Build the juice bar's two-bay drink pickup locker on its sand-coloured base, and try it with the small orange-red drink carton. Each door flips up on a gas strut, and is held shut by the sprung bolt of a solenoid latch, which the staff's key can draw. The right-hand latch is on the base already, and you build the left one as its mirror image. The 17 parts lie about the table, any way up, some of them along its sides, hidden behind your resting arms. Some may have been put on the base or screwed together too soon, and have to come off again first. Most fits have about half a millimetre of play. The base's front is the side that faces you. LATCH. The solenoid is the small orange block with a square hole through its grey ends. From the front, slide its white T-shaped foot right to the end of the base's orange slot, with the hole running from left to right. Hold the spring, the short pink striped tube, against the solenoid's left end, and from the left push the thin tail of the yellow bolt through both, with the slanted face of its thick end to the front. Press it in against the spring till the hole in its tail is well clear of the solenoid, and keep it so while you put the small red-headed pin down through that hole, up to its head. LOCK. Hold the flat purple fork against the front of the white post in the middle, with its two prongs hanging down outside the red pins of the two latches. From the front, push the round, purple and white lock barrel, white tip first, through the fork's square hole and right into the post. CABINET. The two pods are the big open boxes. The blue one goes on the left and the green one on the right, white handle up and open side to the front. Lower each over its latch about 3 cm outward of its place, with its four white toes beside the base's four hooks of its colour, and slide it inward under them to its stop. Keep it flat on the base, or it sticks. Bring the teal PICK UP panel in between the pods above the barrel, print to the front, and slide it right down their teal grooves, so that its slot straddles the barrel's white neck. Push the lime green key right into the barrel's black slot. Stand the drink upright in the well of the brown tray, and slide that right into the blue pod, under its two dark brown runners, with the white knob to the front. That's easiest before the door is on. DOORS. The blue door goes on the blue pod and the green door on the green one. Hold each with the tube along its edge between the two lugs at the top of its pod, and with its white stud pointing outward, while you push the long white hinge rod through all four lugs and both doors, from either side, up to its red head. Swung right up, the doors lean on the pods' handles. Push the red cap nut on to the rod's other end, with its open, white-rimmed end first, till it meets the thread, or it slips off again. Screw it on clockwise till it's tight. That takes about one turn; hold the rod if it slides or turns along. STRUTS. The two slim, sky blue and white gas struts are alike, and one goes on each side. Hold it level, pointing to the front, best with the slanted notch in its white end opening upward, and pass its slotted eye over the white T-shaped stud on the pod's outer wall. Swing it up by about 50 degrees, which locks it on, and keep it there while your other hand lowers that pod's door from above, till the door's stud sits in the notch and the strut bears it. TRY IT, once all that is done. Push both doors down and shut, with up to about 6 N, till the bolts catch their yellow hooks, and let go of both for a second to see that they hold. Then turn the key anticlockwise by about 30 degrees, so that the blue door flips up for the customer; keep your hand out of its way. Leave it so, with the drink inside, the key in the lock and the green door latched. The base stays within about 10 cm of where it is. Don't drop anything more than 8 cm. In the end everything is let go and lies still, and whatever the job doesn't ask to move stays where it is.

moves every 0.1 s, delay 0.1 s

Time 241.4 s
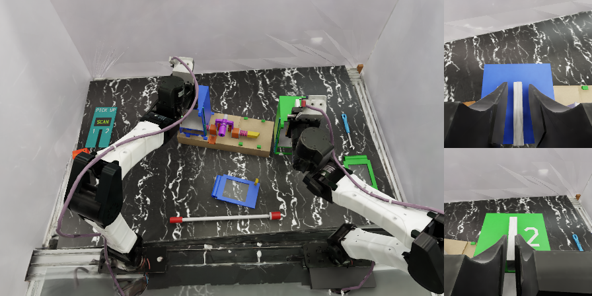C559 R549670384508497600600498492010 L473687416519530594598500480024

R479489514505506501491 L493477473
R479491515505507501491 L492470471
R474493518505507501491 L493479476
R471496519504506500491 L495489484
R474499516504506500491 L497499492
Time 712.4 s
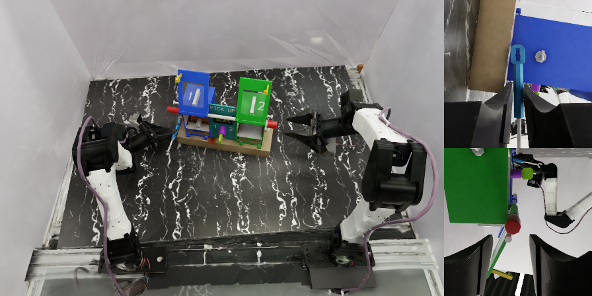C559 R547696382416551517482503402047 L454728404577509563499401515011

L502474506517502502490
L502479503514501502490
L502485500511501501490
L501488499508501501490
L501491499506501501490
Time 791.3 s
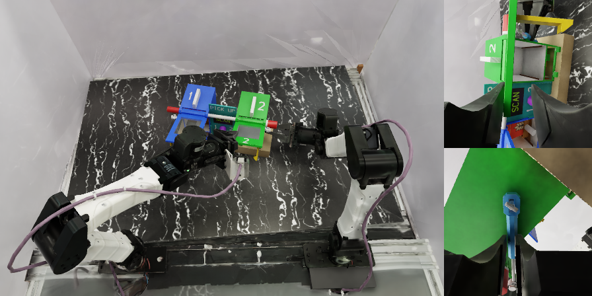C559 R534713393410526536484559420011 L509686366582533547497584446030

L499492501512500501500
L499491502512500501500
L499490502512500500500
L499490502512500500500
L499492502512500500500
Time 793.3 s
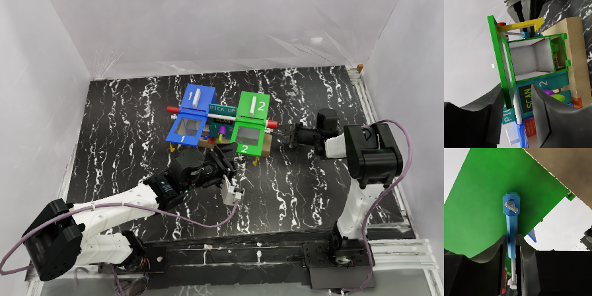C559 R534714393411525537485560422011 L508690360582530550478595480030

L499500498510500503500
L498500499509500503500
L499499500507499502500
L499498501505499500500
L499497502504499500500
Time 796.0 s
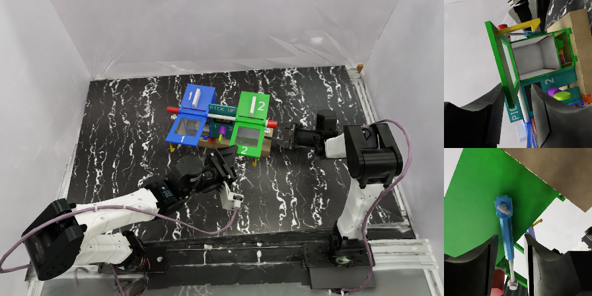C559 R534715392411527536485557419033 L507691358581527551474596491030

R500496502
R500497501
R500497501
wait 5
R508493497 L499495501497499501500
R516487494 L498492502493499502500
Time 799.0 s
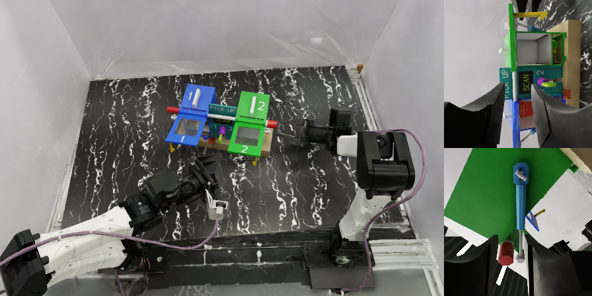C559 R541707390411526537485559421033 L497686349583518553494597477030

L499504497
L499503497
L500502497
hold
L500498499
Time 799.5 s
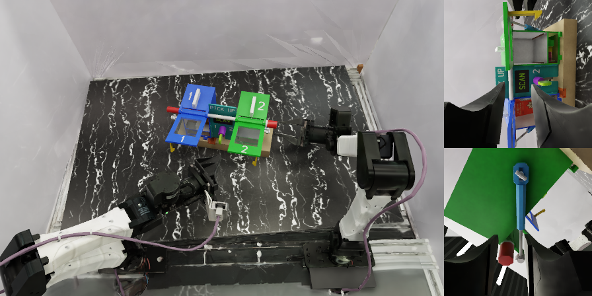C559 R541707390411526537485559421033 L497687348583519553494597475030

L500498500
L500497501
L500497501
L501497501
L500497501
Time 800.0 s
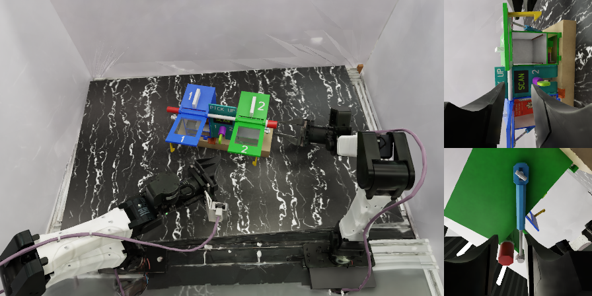C559 R541707390411526537485559421033 L497687348583518553495597475030

L500498501
hold
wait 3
R500501485 L497496503496497497500
R500502470 L493491506493493493500
R500501466 L492489506492492492500
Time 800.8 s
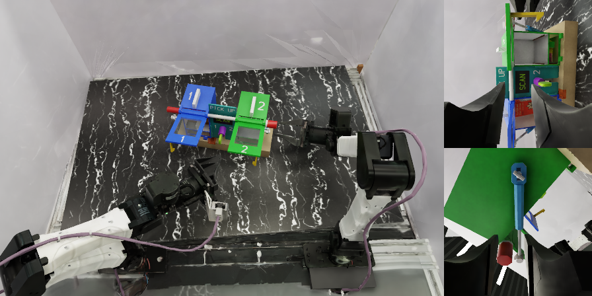C559 R541709386411526536484557419033 L497687348583517553497596473030

R500494463503499499500 L490486508491490490500
R499492463506499498500 L490483509490489490500
R499494459505498498500 L490482510490488490500
R496495455507497495500 L488480511489487489500
R494494456508495492500 L486481511489486488500
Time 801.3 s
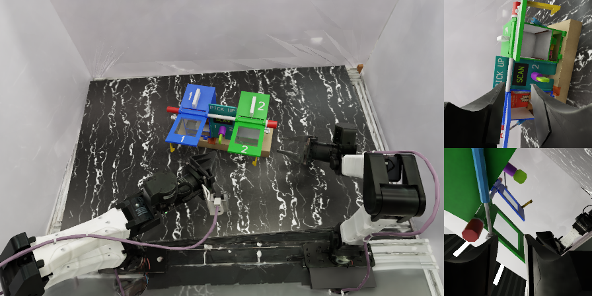C559 R541707372411526537485560422033 L494684350579514560510593465030

R493496459508495491500 L487484510489488489500
R491497462510494488467 L485483511488486488470
R490500465510494485467 L485482512487485487470
R489501468511494482479 L483480512485484485481
R487501471512493480500 L482480512485483484500
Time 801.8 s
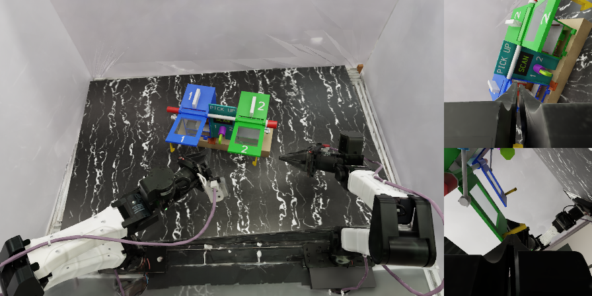C559 R539700358412530538498576435000 L490678354570511570531585456000

R488500476513493479500 L481483512484482484500
R489499481513493478500 L481486512484482485500
R490494486515494478500 L481488512483482485500
R491492488516494478500 L481491513483482485500
R491492489517494478500 L482494512483482485500
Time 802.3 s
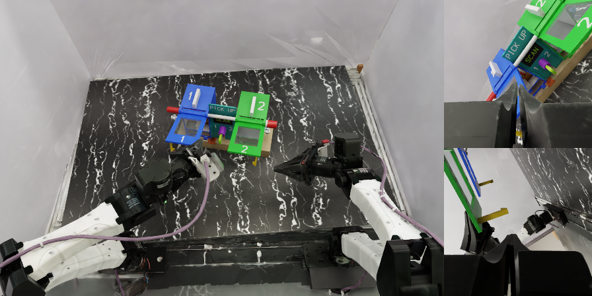C559 R535698350416540536519584450000 L484672358559510580553570452000

R492492490517495478500 L482497511483483486500
R493491491517495478500 L482498511483483486500
R494490492518495478500 L482498511483483485500
R494489494519496478500 L482499511483482485500
R494490494519496478500 L483501510483483485500
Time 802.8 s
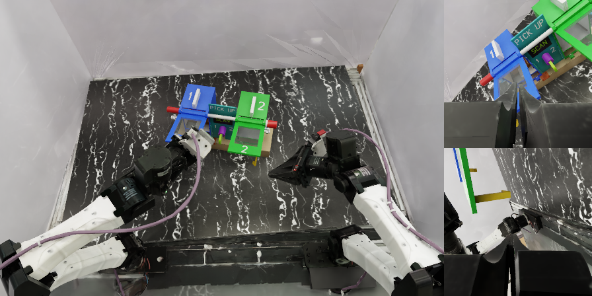C559 R530693344422550538541587472000 L479670362544516588573550454000

R495489494519496478500 L482502509483483485500
R496488496520496478500 L482503509483483485500
R496487497521497478500 L482503509483483485500
R497487497521497478500 L483504508483483485500
R497486498521498479500 L483505508483483485500
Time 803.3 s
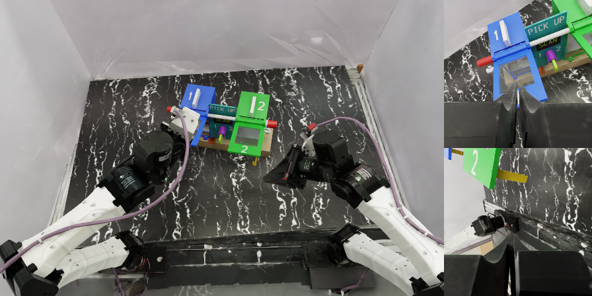C559 R525689338430557542563578499000 L472670367529526592590524465000

R498484499522498479500 L483505507484483485500
R498484501522499479500 L483508508484483486500
R498485501522499478500 L485511508485484486500
R499484503523499478500 L490520510488489491500
R499486504523500478500 L496528510492493494500
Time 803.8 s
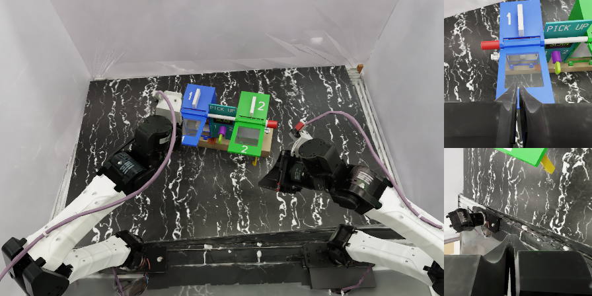C559 R522683333436559549574564521000 L467672371517536592598504480000

R500485506523500478500 L500522506495498497500
R500483507523500479500 L502517503497500499500
R500481509524499479500 L503507501
R500480510524499480500 L503502501
R499480514524498479500 L502503501
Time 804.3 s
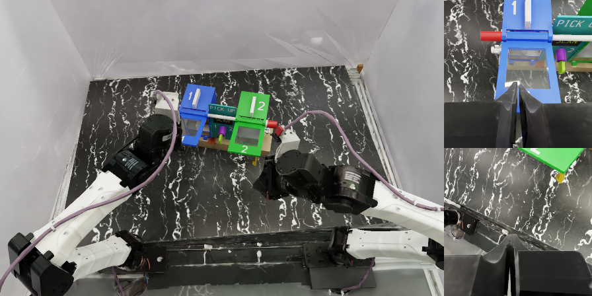C559 R518680331445561557583539539000 L466678373515539591599500484000

R499478518525498480500 L501504500
R499479532523499481500 L501504500
R500480542522499482500 L501504500
R501482539518500486500 L500503500
R500482545515500491500 L500503500
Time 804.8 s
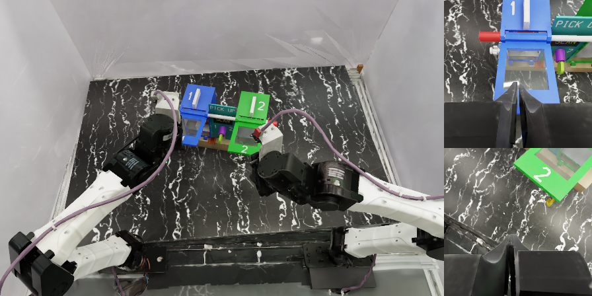C559 R516677338455558567586508551000 L467678373515540591599500484000

R498481547512500496500 L499501499
R496481547509500499500
R493485543507498500500
R489487535506496501500
R489489531506496502500
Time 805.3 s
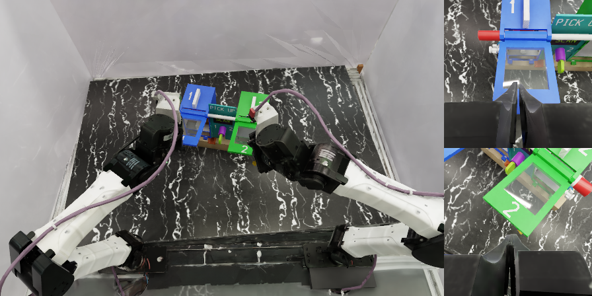C559 R518676352460557572587500549000 L467679373515540590599500483000

R490489526505497503500
R491491520505498503500
R492495515505498503500
R492498513505499502500
R494502512504499501500
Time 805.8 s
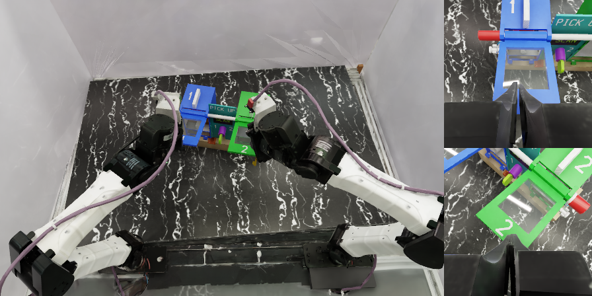C559 R516676359457555571586501551000 L467679373515540590599500483000

R496506511503500500500
R497507511
R497507511
R497505510
R497502508
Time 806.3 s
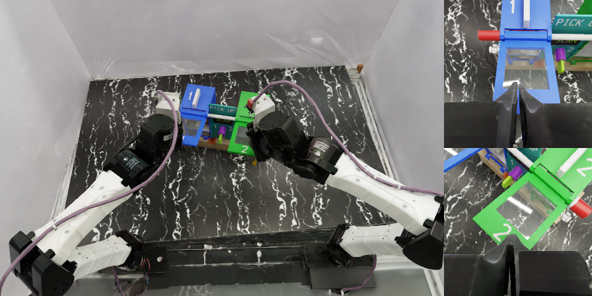C559 R516679361456555571585501552000 L467679373515540590599500484000

R497500507
R497500507
R497500507
R497500506
R498500506
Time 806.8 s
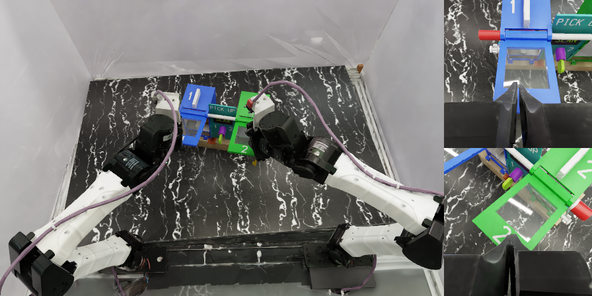C559 R515679361455554571585501553000 L466679373515540590599500484000

R500500504
R501499503
R502499502
R502500501
hold
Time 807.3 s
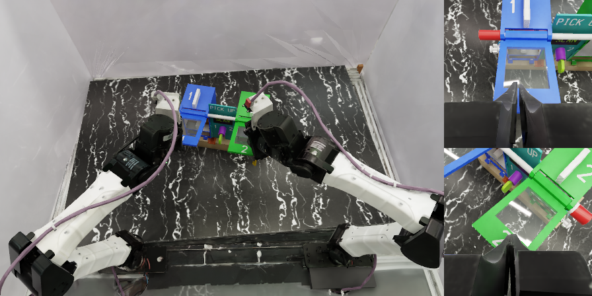C559 R515679363456553573585500552000 L466679373515540590599500484000

hold
hold
hold
hold
R499514494499499499500 L500514495498500501500
R498527488498499498500 L499528490497501502500
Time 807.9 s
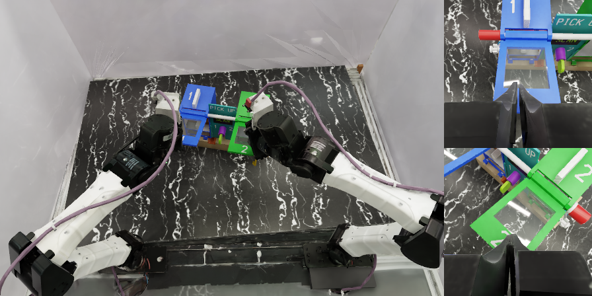C559 R515680363456553573586499552000 L466679373515540590599500484000

R499539486497499498500 L498540488497501502500
R498538487498499499500 L499541491498500501500
R498535492 L502539497
R498536496500501502500 L503540502
R498537502501504503500 L505540509502499498500
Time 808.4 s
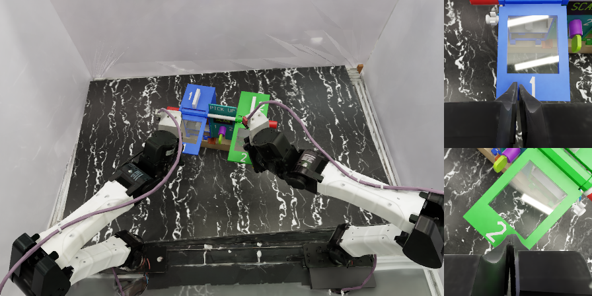C559 R517696360460558571585495552000 L464695369514546588599503483000

R498536508501507503500 L507539515503499497500
R497533513502511504500 L510535525504499497500
R496530516501515504500 L511532530505499496500
R499525519502519505500 L513525537506500495500
R501521521502521505500 L515520540507501495500
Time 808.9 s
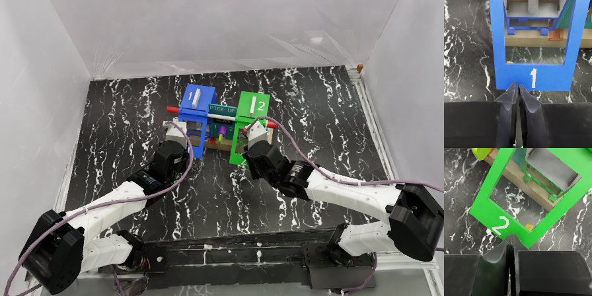C559 R518711365469557576591494541000 L465714375512547588599502486000

R503518522504522506500 L517514543510502495500
R504516522505523506500 L518510545512502495500
R504512521507522506500 L518501544517503495500
R504510520510521506500 L517493543521503494500
R504506520512520506500 L516481540522502493500
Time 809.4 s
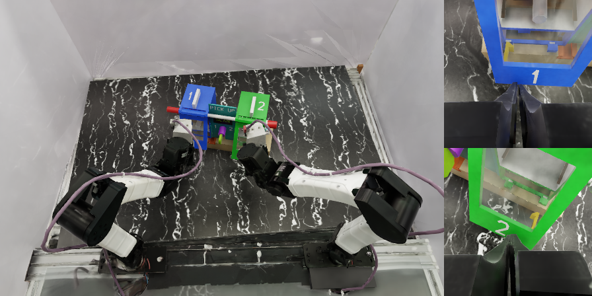C559 R519719372487552584598495518000 L468726388512542590599501487000

R504504519514519505500 L515475537521502493500
R504502518515519505500 L514472532518502493500
R504501518516519504500 L513470530516502494500
R505499519515519504500 L513470530514502494500
R506498519515518504500 L513470530513502495500
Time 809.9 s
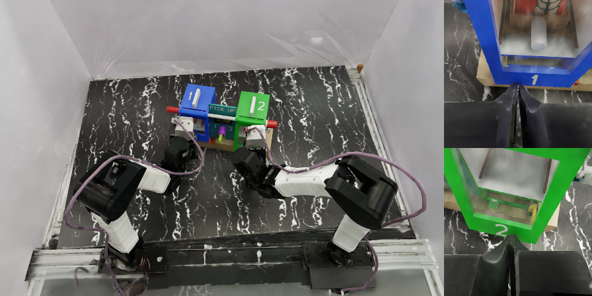C559 R521723379504538592600495498000 L469725395513530594599499486000

R506494521514516504500 L512474524512502496500
R504490523513514505500 L511474521511502496500
R502488523511510505500 L511474517510502496500
R501486523508508505500 L510474516510501496500
R501486524507506505500 L510474516510501496500
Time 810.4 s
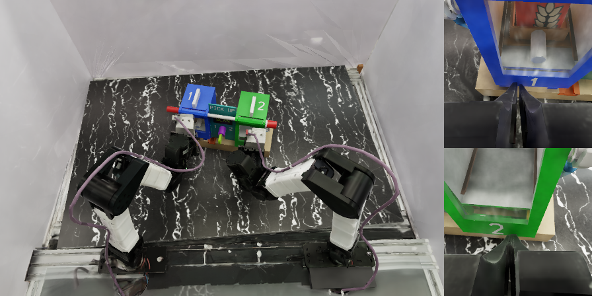C559 R523726384515529595599498485000 L470725397514529595599499486000

R501485524506505505500 L510474516510501496500
R500485520506504504500 L510474515510501496500
R498485516505503504500 L507480510507501497500
R496487511504502503500 L507480510507501496500
R496488510504502503500 L507480510507501496500
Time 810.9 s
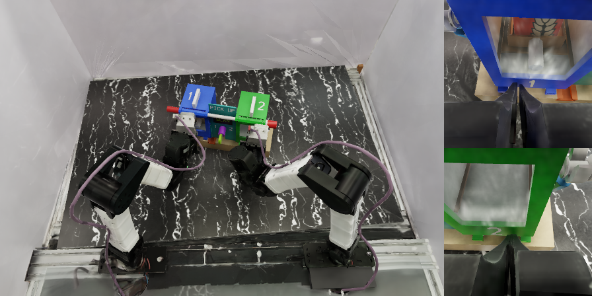C559 R524725388517527595598499482000 L470724399514527595599499486000

R493489506503501503500 L507483506506501496500
R490491501502500502500 L507486503505501497500
R488493497501499502500 L506489500504502498500
R487495494501498502500 L505493497503501498500
R487495489500498501500 L503495494502501499500
R486495483 L502498491501501499500
R486493478 L500499487500501500500
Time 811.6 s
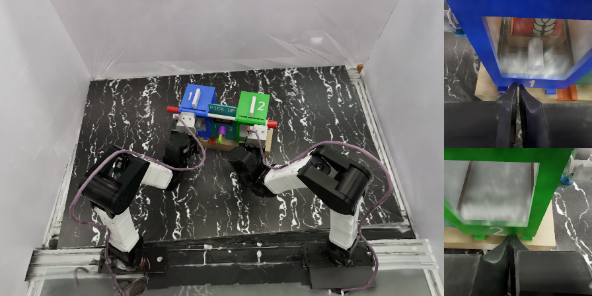C559 R523725387516526595599499483000 L470724399514527595599500485000

R490492476 L500499483
R494489478 L499500481
R497489483 L498502481
R500491488 L496505480497501501500
R501495491 L494507479496500502500
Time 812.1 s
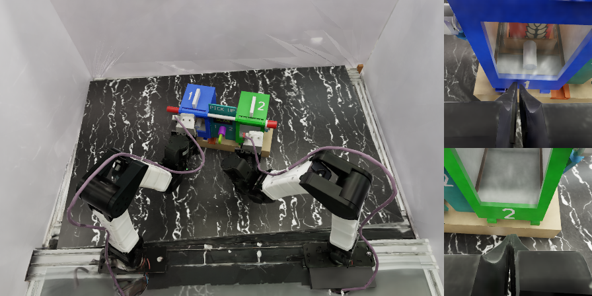C559 R519724381515526595599500485000 L471721397516523596599498484000

R501495493 L494508478496500502500
R500495493 L494509477495500503500
R499494493 L494512477494500503500
R499494493 L493513477494499503500
R499495494 L492515480494499503500
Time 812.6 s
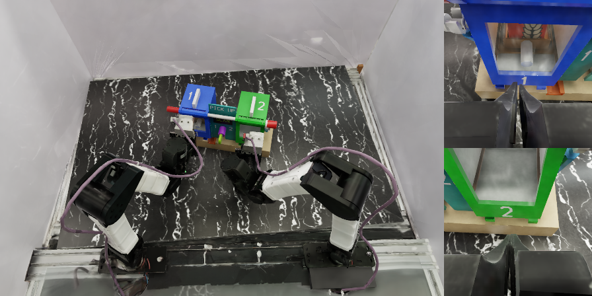C559 R520723380515527595599500484000 L472718394518521596598497483000

R499497497 L492518482493499504500
L492519484493498504500
L492518485493498504500
L492518485493498504500
L492518485493499504500
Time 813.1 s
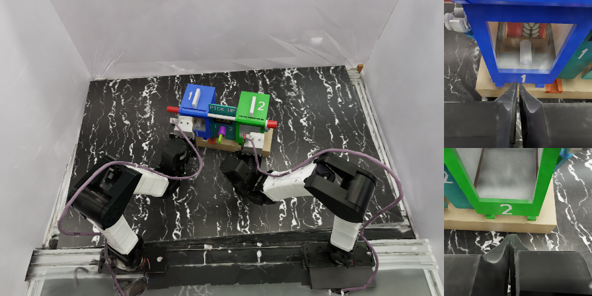C559 R520723379516527595599499484000 L471718393517521596599498483000

R498499501 L494516487494499503500
R498499501 L496512491495499502500
L498507496
L499503498
hold
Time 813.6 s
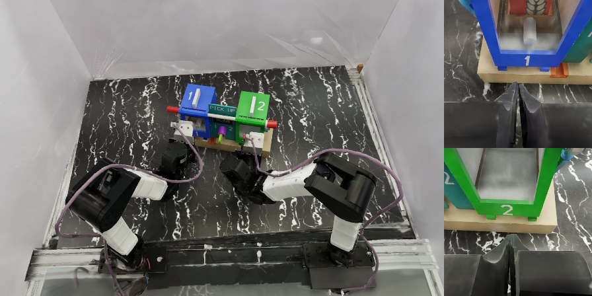C559 R520722379516527595599500484000 L470722390516528595599500484000

hold
hold
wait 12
R497497495501500506500 L494493498498500500500
R493494490503500512500 L487487495495500501500
R490491484504501519500 L482483492492500502500
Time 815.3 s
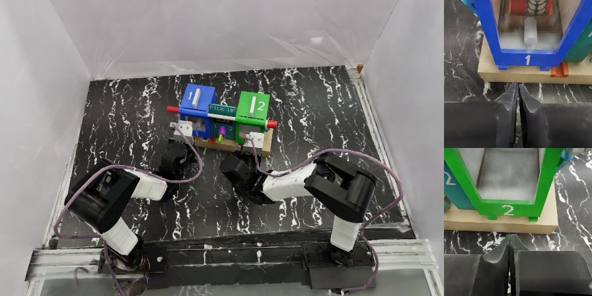C559 R518722379514527595599503484000 L469720389515527595599499484000

R490487481506502524500 L480486489489500503500
R494485480507503527500 L482494487486501504500
R497486479506504527500 L484497487484502504500
R497488481506504528540 L484495487483503504500
R496488482506504528540 L484493487484503503500
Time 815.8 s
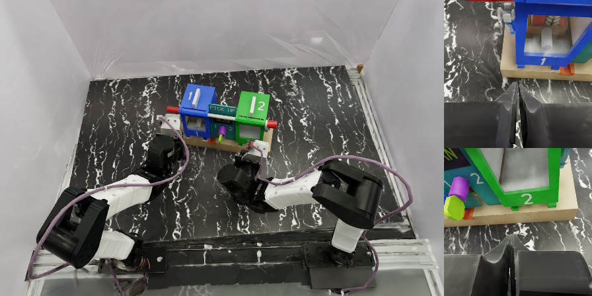C559 R512718372508524597595529486003 L461711386513533594599499486000

R497491484506504528540 L485492486484503503500
R497491486506504528510 L485493485483503504500
R497492489506504528507 L485493484483503504500
R497492491507504529500 L484492484483503504500
R496493494507504529500 L481489482482503504500
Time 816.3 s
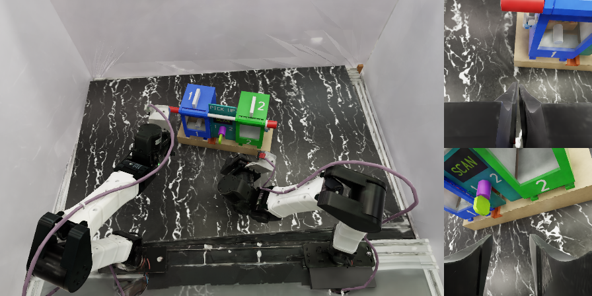C559 R507714367503518598578561486048 L453703382512545588599498487000

R496495497507504529500 L479486480482504505500
R496499500506504525500 L475482477480504505500
R498504502504503522500 L474480474479505505500
R499506503504502519500 L474481473478505505500
R500506504504502518500 L474482471477506505500
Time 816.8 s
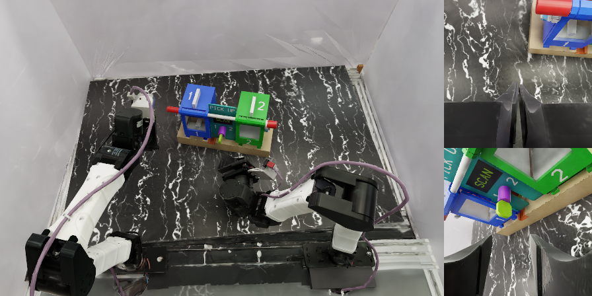C559 R504711367502512599557581489048 L444693379509557582599499489000

R500507505503502517500 L476485469477506504500
R501507505503501515500 L479490471477506504500
R502505504502501513500 L485497474479506503500
R499506507503501516500 L493505479483507502500
R497508509504501519500 L499509484487506501500
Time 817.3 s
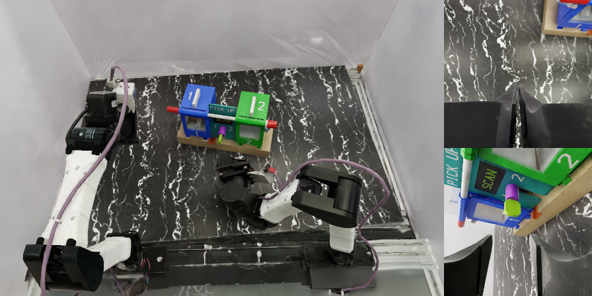C559 R501711368502508600540591492048 L434683373507569572599501489000

R496509512505501521500 L502509489490505500500
R495505514505501521500 L503506493493504500500
R495497515505501521500 L503503496494504500500
R496492512504500517500 L503502498495504500500
R497494510504500515500 L502501499496503500500
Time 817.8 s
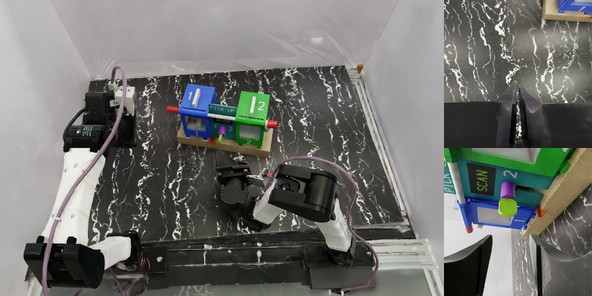C559 R498715371503503600518598497048 L434685370509575565599500486000

R497498509503500513500 L502502499498502500500
R496502511503500513500 L500501498
R496502512503500513500
R499501510502500510500
R501500507501499507500
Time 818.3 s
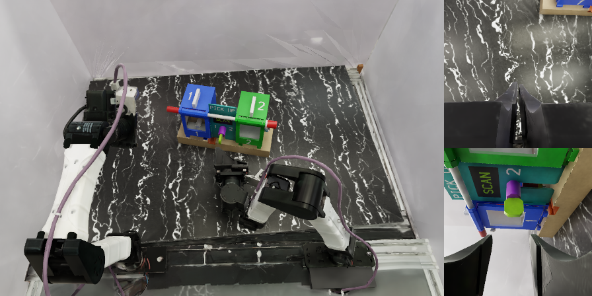C559 R496714373503500600505600500048 L434686369510577563599500484000

R502500505501499503500
R502500505
R502502505
R502503505
R502504504
